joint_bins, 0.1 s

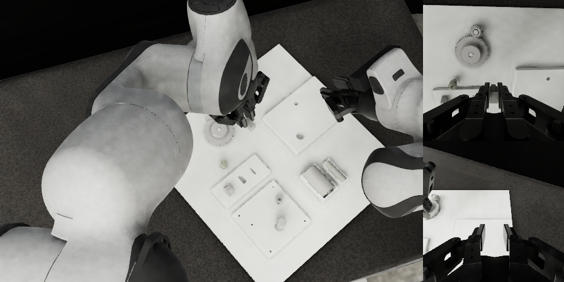R joints -84 30 61 -155 -26 199 -75, 521 -314 141, 63 25 -73, 38 -93 1, 27. L joints -18 38 -17 -96 -3 129 -98, 536 -144 95, -17 -15 -97, 40 -91 7, 12. Camera 163 41 1033, 34 -11 -93, -30 -95 0

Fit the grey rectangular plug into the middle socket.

129 130 126 129 128 127 126 82 132 124 125 116 121 137 135 1
